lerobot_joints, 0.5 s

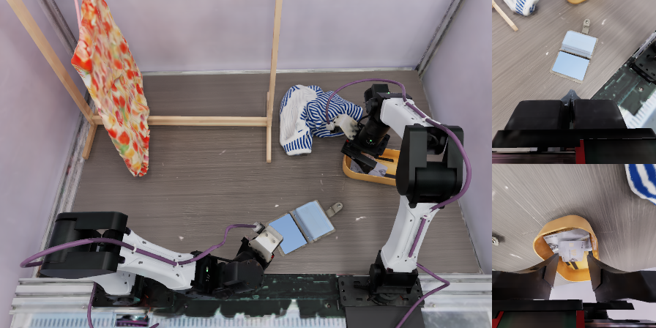R joints -2 114 81 -53 -4 -61, 361 -332 38, 5 8 -100, 86 -51 1, 62. L joints -92 87 28 21 -41 -27, 89 -30 58, 63 -61 -48, -70 -72 0, 0. Camera -172 0 960, 50 2 -87, 0 -100 -3
{"right_j1.pos": -1.9, "right_j2.pos": 114.1, "right_j3.pos": 80.6, "right_j4.pos": -53.3, "right_j5.pos": -4.0, "right_j6.pos": -61.1, "right_grip.pos": 71, "left_j1.pos": -91.7, "left_j2.pos": 87.0, "left_j3.pos": 27.8, "left_j4.pos": 20.9, "left_j5.pos": -41.0, "left_j6.pos": -26.9, "left_grip.pos": 0}

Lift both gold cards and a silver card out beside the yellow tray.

{"right_j1.pos": -1.9, "right_j2.pos": 115.2, "right_j3.pos": 79.6, "right_j4.pos": -52.2, "right_j5.pos": -4.9, "right_j6.pos": -61.1, "right_grip.pos": 70, "left_j1.pos": -91.7, "left_j2.pos": 87.0, "left_j3.pos": 27.8, "left_j4.pos": 20.9, "left_j5.pos": -41.0, "left_j6.pos": -26.9, "left_grip.pos": 0}
